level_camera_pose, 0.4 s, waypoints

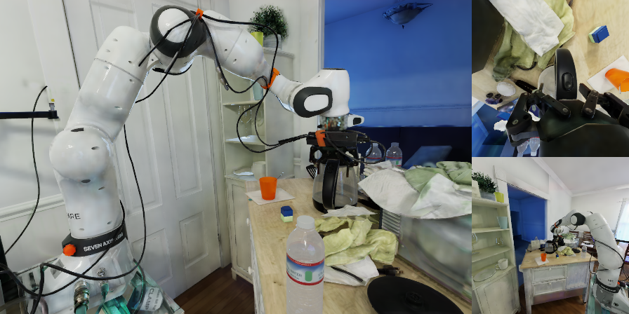R 322 239 758, 11 98 17, -85 0 53, 88. Camera 385, -1 21 98, 100 5 0
R581560439511598517415500553088

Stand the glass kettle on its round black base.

R580560440511598517416500554043
